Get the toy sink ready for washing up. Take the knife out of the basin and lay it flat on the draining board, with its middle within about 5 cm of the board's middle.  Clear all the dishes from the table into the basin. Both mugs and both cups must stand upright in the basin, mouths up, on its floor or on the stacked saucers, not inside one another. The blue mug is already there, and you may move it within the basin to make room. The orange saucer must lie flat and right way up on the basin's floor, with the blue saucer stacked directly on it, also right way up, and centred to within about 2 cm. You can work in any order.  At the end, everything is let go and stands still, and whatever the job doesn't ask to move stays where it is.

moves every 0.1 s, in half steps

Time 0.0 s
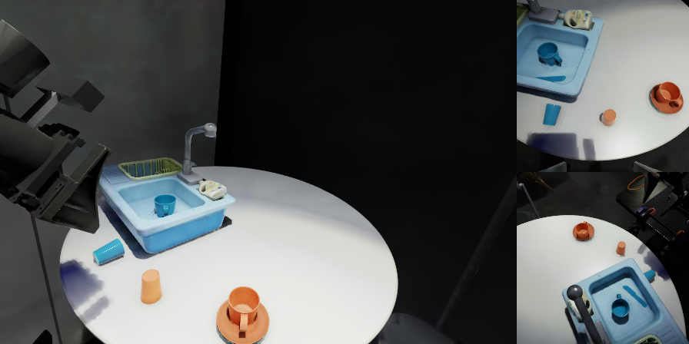C521 R445553326538571559585499447073

R504510529500496500500
R506520556500494500500
R509524564497492501500
R508530578497490501500
R508528583499490502500
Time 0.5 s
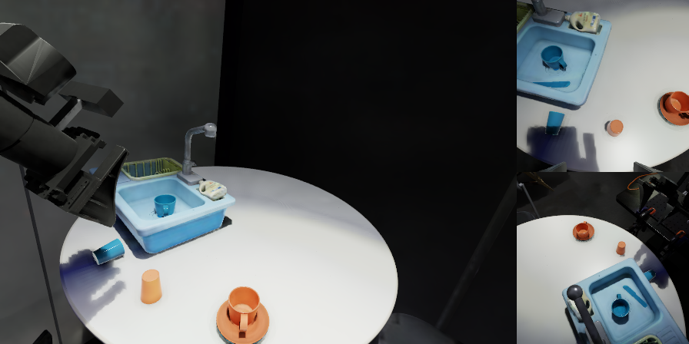C521 R446556333536571560587499450073

R509524592502490501500
R509524596502488501500
R509526598502488501500
R507526597504486501500
R505528597504486501500
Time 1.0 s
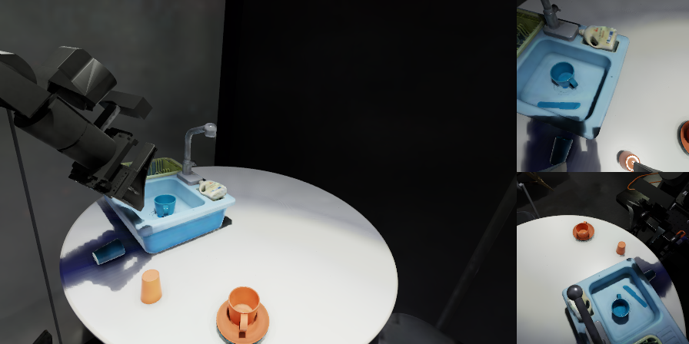C521 R449559353532570564590499456073

R503528596503486503500
R503530596503486503500
R503534596503484503500
R502538593504484501500
R500542592503484503500
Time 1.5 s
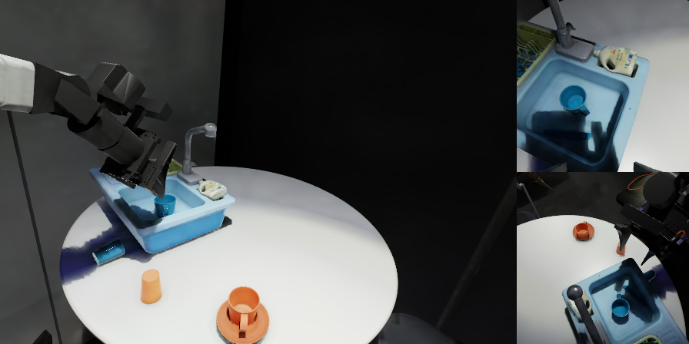C521 R451563371526568569593502462073

R500546592503484503500
R500548592505484504500
R502552589506484502500
R501556580504486501500
R500554571504486501500
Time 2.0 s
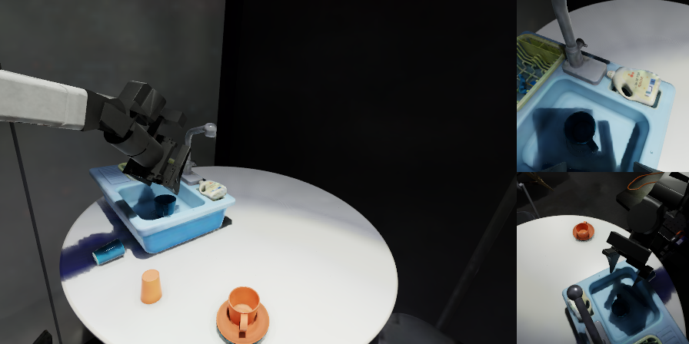C521 R454569387521564574595504469073

R498550559501488503500
R495546550501490503500
R497540542501492503500
R493538529499492502500
R492538527497492501500
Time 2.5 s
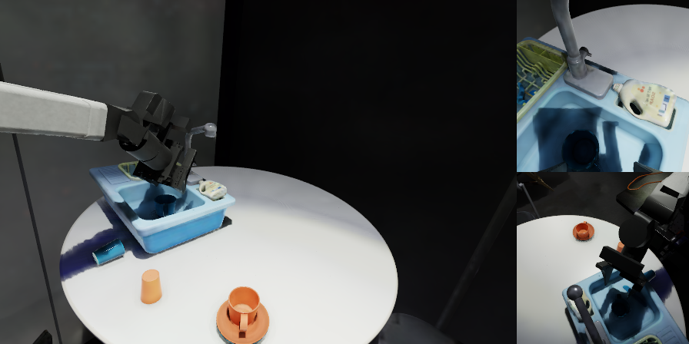C521 R455572395518562576596506472073

R493540523497494501500
R493542523497494501500
R492546520497494503500
R493546523497494503500
R494544521497494503500
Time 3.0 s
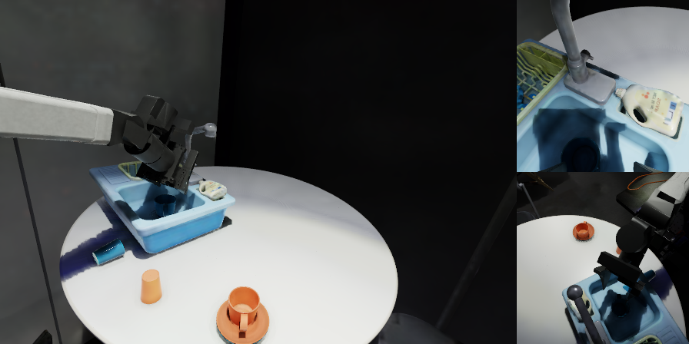C521 R455573398517561577596506474073

R493540517495494502500
R491536512495494502500
R491534507495496502500
R490536505495496502500
R490538503493496502500
R490538503493496502500
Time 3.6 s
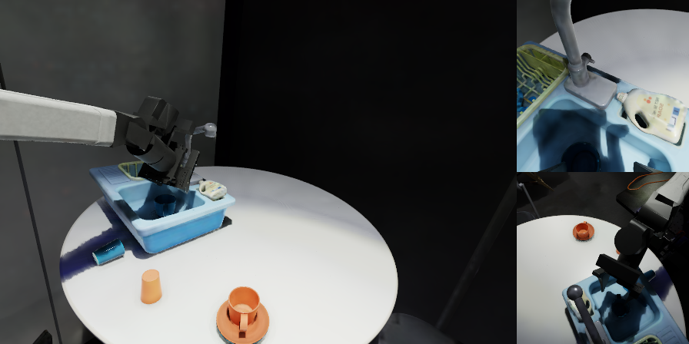C521 R456574400517560578597506475073

R490538503492496503500
R491530501495498502500
R496514499
hold
R501496498
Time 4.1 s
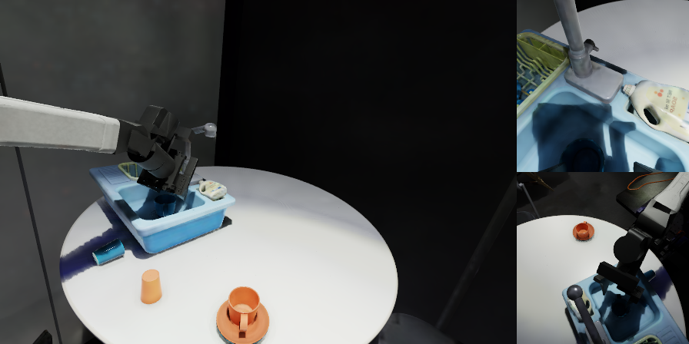C521 R454579400515563577597506476073

R501496498
R501496498
R501496498
R501496498
R501496498
R501496498
R501494498
R501494498
R501492498
R501492498
